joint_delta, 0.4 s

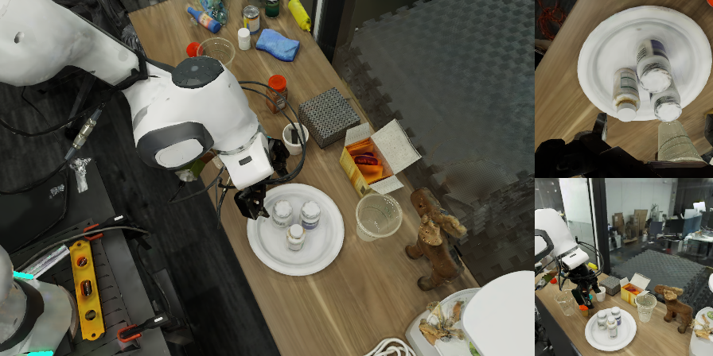R joints 78 32 -64 -143 27 164 43, 514 11 166, 22 -27 -94, 78 62 0, 81. Camera 364 -270 948, 18 38 -91, 90 -43 0

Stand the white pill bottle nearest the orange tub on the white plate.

R507482490494483487513499
